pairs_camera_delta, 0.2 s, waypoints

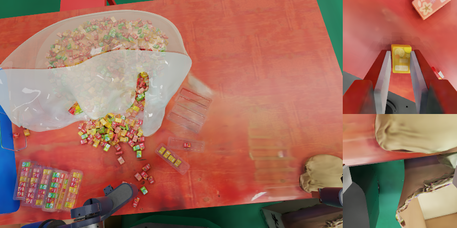R 475 240 675, 7 28 96, 100 2 -8, 90. L -166 300 787, 7 29 95, 81 -57 12, 16. Camera 853, -7 -30 -95

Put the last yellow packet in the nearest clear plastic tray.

R: position x=+0 y=+1 z=+2 rotation rx=+0.0 ry=+0.0 rz=-0.1 | L: position x=+48 y=-39 z=-23 rotation rx=+1.1 ry=+5.1 rz=+16.3 grip=-7
